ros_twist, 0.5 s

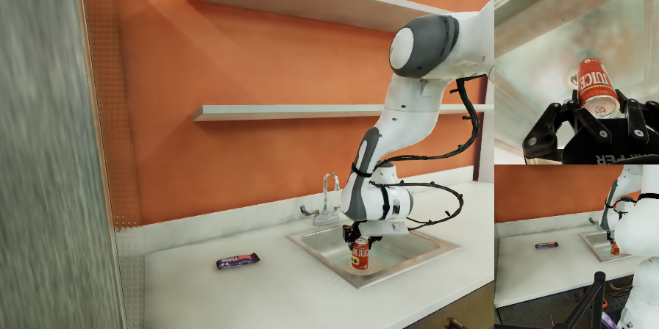R 563 -215 103, 32 -12 -94, 37 93 0, 58. Camera -57 449 541, 92 -36 -14, -37 -93 -5

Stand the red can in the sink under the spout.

twist: {linear: {x: 0.102, y: -0.045, z: -0.022}, angular: {x: -0.01, y: 0.00, z: -0.33}}
gripper: {position: 0.018}
